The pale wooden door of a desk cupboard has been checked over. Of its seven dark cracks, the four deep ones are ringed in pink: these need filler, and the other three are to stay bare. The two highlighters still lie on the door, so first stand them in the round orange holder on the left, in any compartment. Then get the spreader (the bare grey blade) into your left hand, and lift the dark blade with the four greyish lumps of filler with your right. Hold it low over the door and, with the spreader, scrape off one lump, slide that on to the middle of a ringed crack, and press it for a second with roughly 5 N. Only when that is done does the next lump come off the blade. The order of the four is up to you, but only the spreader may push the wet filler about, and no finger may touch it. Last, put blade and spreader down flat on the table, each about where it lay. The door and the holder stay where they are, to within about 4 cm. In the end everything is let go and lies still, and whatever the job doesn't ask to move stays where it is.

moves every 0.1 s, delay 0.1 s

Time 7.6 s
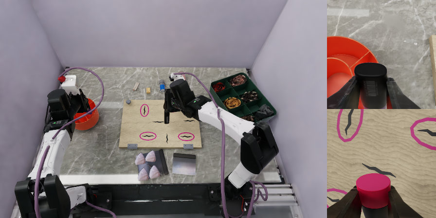C558 R508701384459565564591524535025 L416689382503538592600492500025

R422450507541467509490 L471477514522505508490
R423462506535470508490 L486475512517505507490
R428476505529474506490 L493474509514504507490
R443479505523481506490 L497474507511503507490
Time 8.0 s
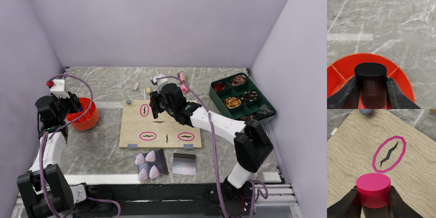C558 R490698384439547564575509566025 L407690384504527596600493498025

R454472506519486509490 L497476506510502506490
R465460508516490512490 L497479505509501506490
R472454509514493513490 L496479505508501505490
R476454508512495513490 L496481505507501505490
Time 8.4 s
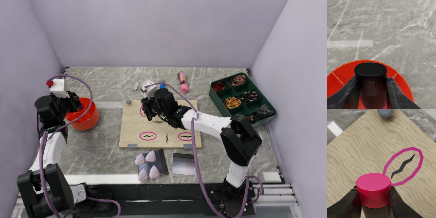C558 R483704383433545559566501575025 L408688385505523597600495496025

R477455508511496513490 L497485503506500503490
R478456508510497513490 L497488503504500502490
R478457508510497513490 L498491502503500501490
R480460507509498512490 L499494501
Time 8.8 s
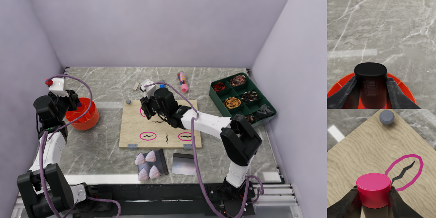C558 R481702384431542559565500576025 L407685385506519598600498495025

R485470504507498509490 L499495501
R491483502504499506490 L499496501
R497493501502500503490 L500496501
L500497501
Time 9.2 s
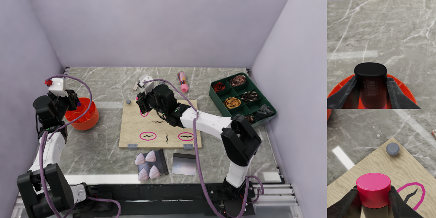C558 R477694385426532560563500578025 L407685386506518598600499495025

hold
R501503500
R501504500
R502504500
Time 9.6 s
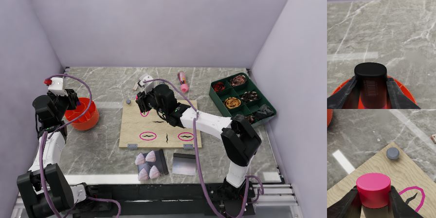C558 R476693386426530560563500578025 L407684386505517598600499495025

R501504500
R501503500
R501503500
R501503499
R501503499
R501503499
R501503499
R501502499
R501502499
R501502499
R501502499 L499499501501500501490
R501502499 L497498502503500502490
R501502499 L495505503504500502490
R501502499 L492511505505499502490
R501502499 L492527504503499502490
R501502499 L494542501
R501502499 L498552497
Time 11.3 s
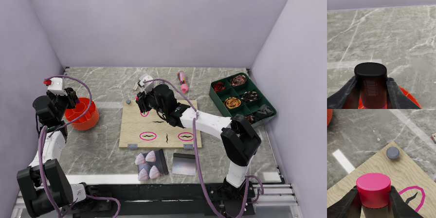C558 R476693386426530560563500578025 L405686388504514599600501495025

L499552496499500500490
L499546495499500500490
L499540495500500500490
L500529495500500500490
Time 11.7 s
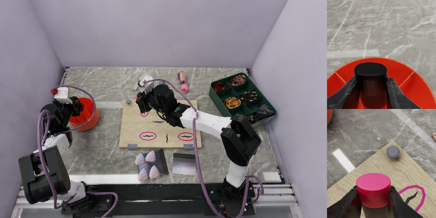C558 R476693386426531560563500578025 L405702387505518598600498496025

L501523495
L501514495
L501510494
L501509494
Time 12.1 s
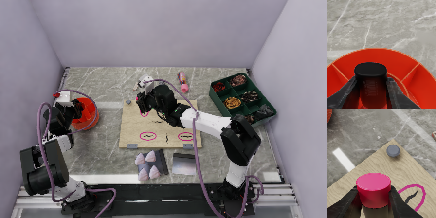C558 R477693385426531560563500578025 L405706388504517598600499496025

L501510493
L501511493
L502512493
L502511494
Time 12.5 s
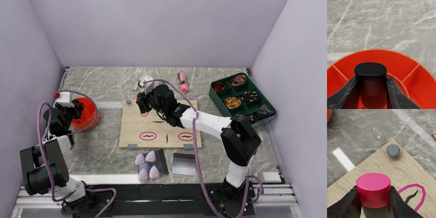C558 R477693385426531560563500578025 L405706387504517599600499496025

L501507497
L500503499
hold
hold
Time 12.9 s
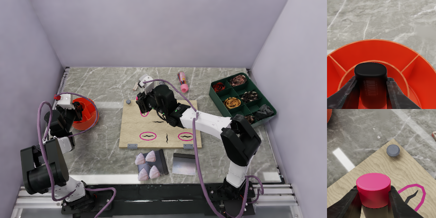C558 R477693385426531560563500578025 L405708386505518598600498496025

hold
hold
hold
L500501499499500500514
L500501499499500500511
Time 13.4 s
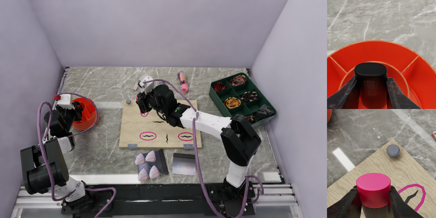C558 R477693385426531560563500578025 L405708386505517598600499496025

L500501499499500500510
hold
hold
hold
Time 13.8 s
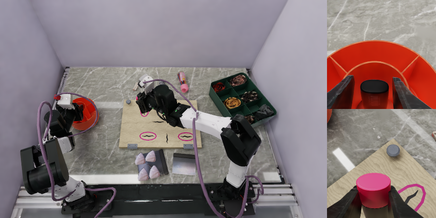C558 R477693385426531560563500578025 L405708386505517598600499496036

L500500499
L500498499
L501490499
L501480500
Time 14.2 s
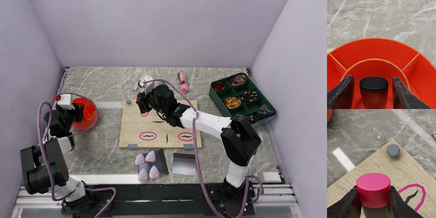C558 R477693385426531560563500578025 L405709386505519598600498496036

R498498500 L504471491499500500500
R497497501501499501490 L507465483497501501500
R486496500501498502490 L515473462491501500500
R476494500502496504490 L521486444484501499500
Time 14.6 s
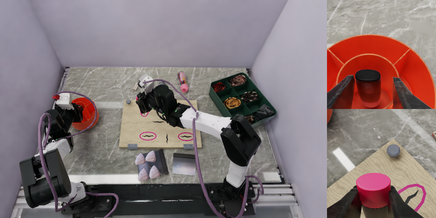C558 R476693385426531560563500578025 L407703381505521598600498495036

R458493500503493506490 L528504426476500499500
R443490502504492508490 L533524413467500498500
R431487503506490509490 L533535418465500499506
R427484502506489510490 L531537427465501499506
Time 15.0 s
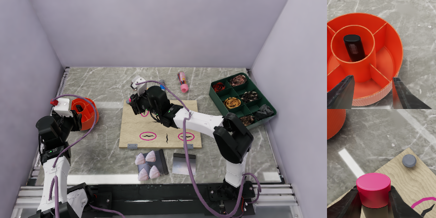C558 R466695384422530556558501581025 L414694362505531595600501495036

R426483501506488511490 L523529448472501500506
R427484501506488511490 L515514464480501501500
R428486501506489510490 L506505480488500501500
R428487500505489510490 L501499490493499501500
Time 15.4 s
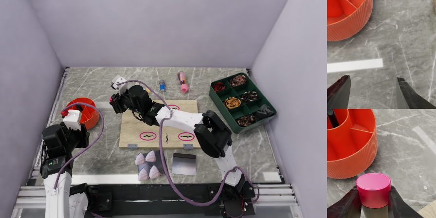C558 R447694384415523548550501587025 L422701347508551586600499492042

R434487500505490510490 L499497496497499501500
R441489500505491508490 L499492500
R457493500503493506490 L498490502
R469495501503495504490 L498489503
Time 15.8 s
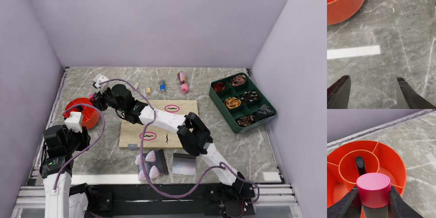C558 R426690384409511541541501591026 L423704344508557582600497492042

R484500501501497502490 L498490503
R491500501 L499494502
R495501501 L500498501
R496501501
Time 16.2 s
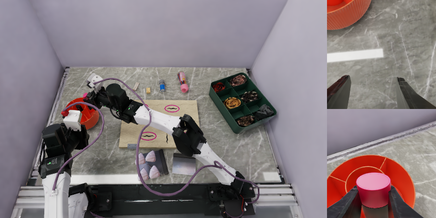C558 R419689384408507538538501593026 L422701345507556583600499493042

R496500501
R496500501
R496501501
R498502501
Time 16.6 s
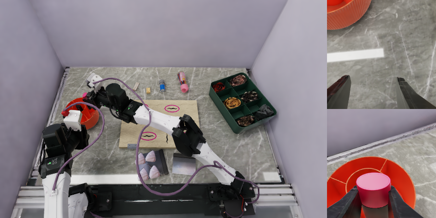C558 R418688384407506537537501593026 L422701345507556583600499493042

R499502501
hold
hold
hold
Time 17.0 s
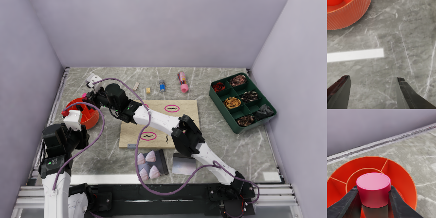C558 R418689384407507537537501593026 L422701345507556583600499492042

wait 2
R499499500501500501490
R497499499
R495504499502499502490
R492508499502498503490
R493521498502498503490
R494529498502499503490
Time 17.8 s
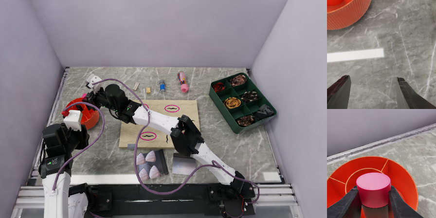C558 R417690384407506536536501593026 L422701345507556583600499492042

R497535497
R499543496501499501490
R500546496500499499490
R500545496
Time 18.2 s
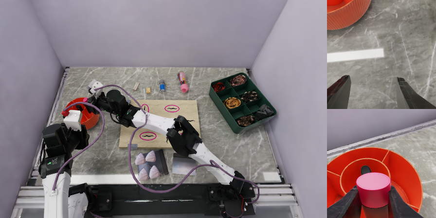C558 R416698384407504536536500593026 L422701345507556583600499492042

R500534496500500499490
R501525496
R501514496
R501509496
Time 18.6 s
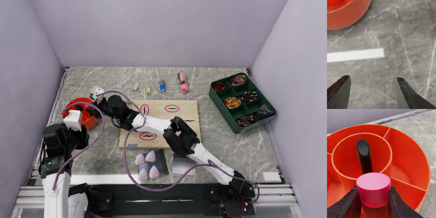C558 R416709384407507535536501593026 L422701345507556583600499492042

R501509497
R501510497
R501511497
R501511497
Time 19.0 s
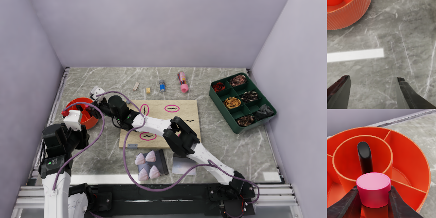C558 R416709384407505535535501594026 L422701345507556583600499492042

R501510497
R501508498
R501503500
hold
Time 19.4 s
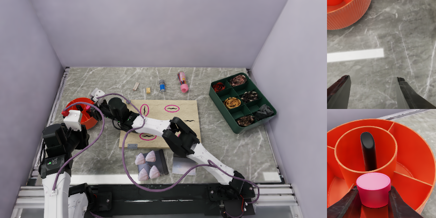C558 R416712383406506535535501594026 L422701345507556583600499492042

hold
hold
hold
hold
R501501501500500499514
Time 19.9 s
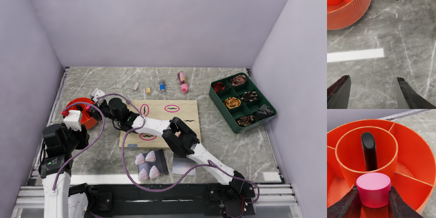C558 R416711383406506535535501594026 L422701345507556583600499492042

R501500501499500499512
R501501501500500499510
hold
hold
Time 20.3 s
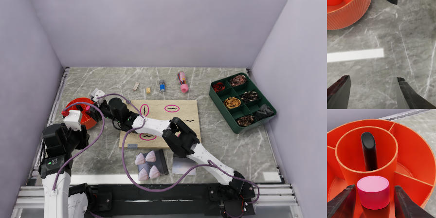C558 R416711383406506535535501594037 L422701345507556583600499492042

hold
R500500501
R500499501
R500492501
R500485501
R506474498500499498500
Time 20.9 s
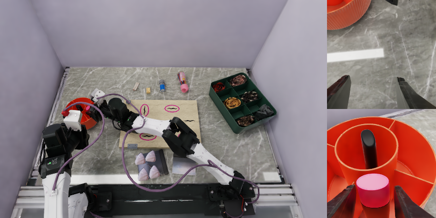C558 R416712383407507535535501594037 L422701345507556583600499492042

R512463496500499498500
R530456488500497494500
R546449482499495490500
R564452473499493487500
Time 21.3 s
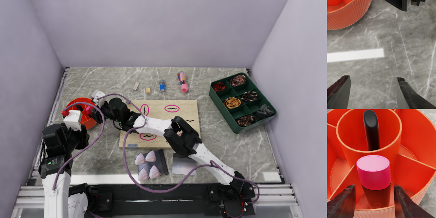C558 R419715381407514534535501594037 L422701345507556583600499492042

R574458472499492485500
R584476470499492483500
R587491469498492481500
R588503465497491480505
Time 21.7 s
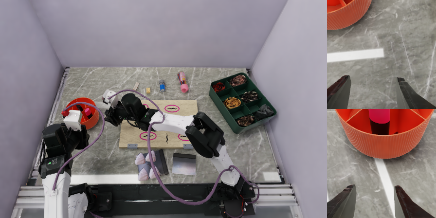C558 R440707371409532527529500596037 L422701345507556583600499492042

R588508464496491480505
R588507464496491481506
R588506464497491481500
R588508463497491482500
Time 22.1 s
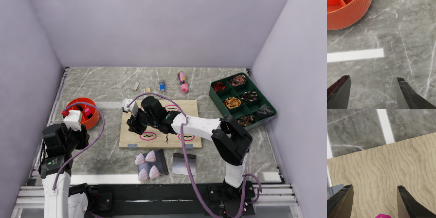C558 R467711361417552519522499597042 L422701345507556583600499492042

R587512462497490482500
R588518462496490482500
R587522462495490483500
R581522464496491485500
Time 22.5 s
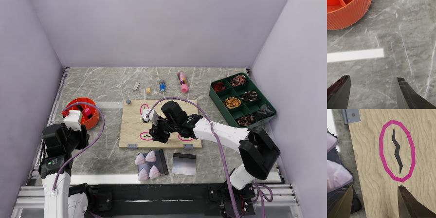C558 R497716350428568512515498599043 L422701345507556583600499492042

R576522466496492487500
R563521470497493490500
R554522475498495493500
R541523478497496495500
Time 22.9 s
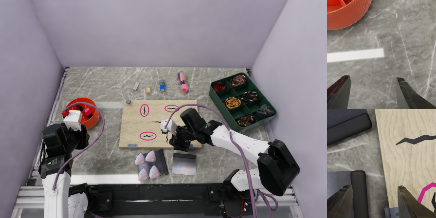C558 R520723342438578508511499599043 L422701345507556583600499492042

R532523481497497496500
R520516485497497498500
R513510488497497500500
R507502493498498502500
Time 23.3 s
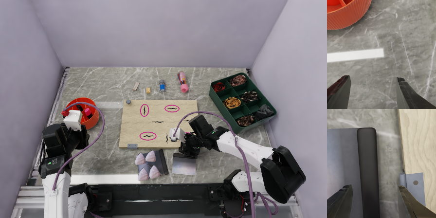C558 R530731338443582505510501599043 L422701345507556583600499492042

R503498495499498503500
R501496495499499503500
R500496495499499502500
R499496495499499502500
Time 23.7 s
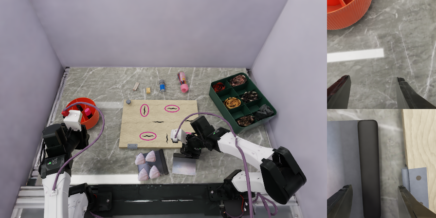C558 R531732337443582505510501600043 L422701345507556583600499492042

R499497495498499502500
R500497495
R500499495
R501500496
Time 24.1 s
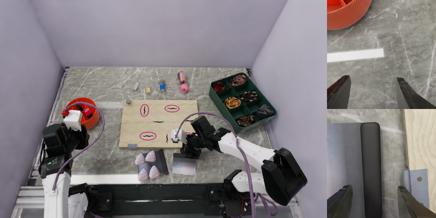C558 R531731337442581505509501600043 L422701345507556583600499492042

R501501498
R501501499
hold
hold
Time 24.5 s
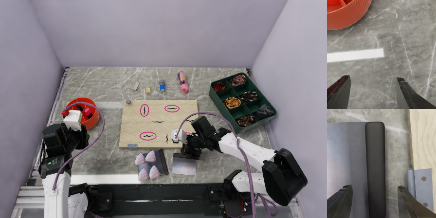C558 R531731336441581503509502600043 L422701345507556583600499492042

hold
R500502500
R499504500
R497509500500499500491
R495513500501499500491
R493517501501499501493
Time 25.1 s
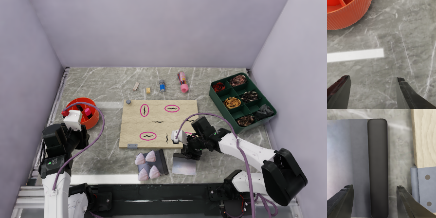C558 R531732335442581502509503600038 L422701345507556583600499492042

R493519503
R493515504
R492510505503499502500
R492507505503499502500
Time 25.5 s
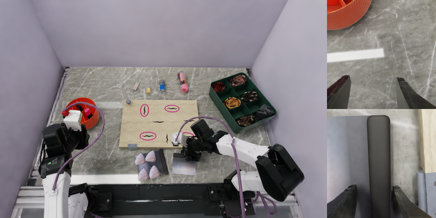C558 R532737335442582502509504600035 L422701345507556583600499492042

R493507504
R494507503501499501495
R495506502501499500495
R495504502501499501488
